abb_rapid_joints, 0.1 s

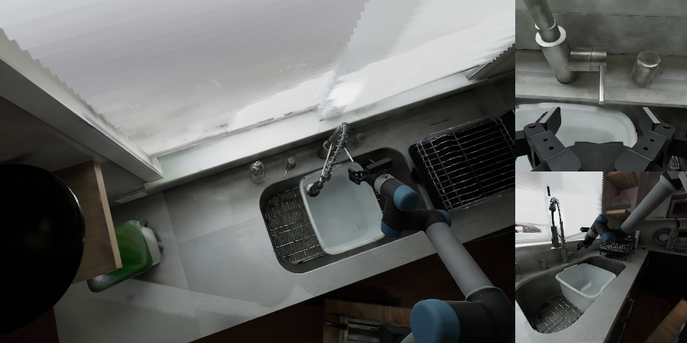R joints -174 -58 103 -172 -75 -18, 702 272 127, 56 32 -76, 49 -87 -1, 85. Camera 336 648 1353, 23 3 -97, 12 -99 0
MoveAbsJ [-174.0,-58.4,102.9,-172.1,-75.1,-18.0], vmax, fine, tool0;
g_MoveTo 84.7;

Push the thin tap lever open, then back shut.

Stop;
